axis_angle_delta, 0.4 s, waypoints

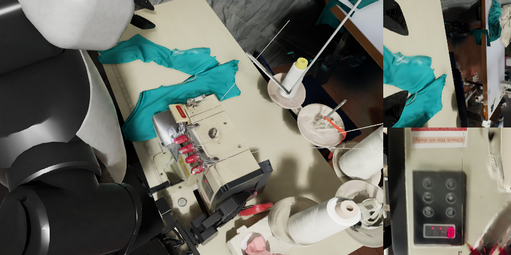R 320 -237 105, 99 10 5, -5 1 100, 74. L 380 434 177, 75 -33 -57, -38 -93 4, 92. Camera 89 -356 834, 24 45 -86, 88 -48 0

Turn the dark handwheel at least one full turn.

right position: 0.0 0.2 0.6; rotation: 0.09 1.00 0.01 14.8; gripper: 6.3
